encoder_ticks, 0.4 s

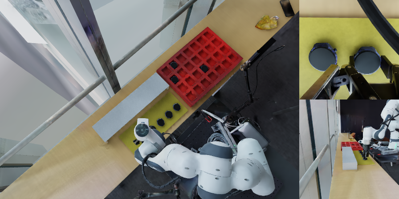R joints 62 36 -29 -123 34 152 5, 482 275 25, 0 -1 -100, -3 100 -1, 48. Camera 341 362 1466, 20 -19 -96, -67 -74 1
2748,2455,1718,649,2439,3782,2100,48

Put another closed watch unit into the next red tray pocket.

2752,2397,1669,618,2412,3750,2076,8
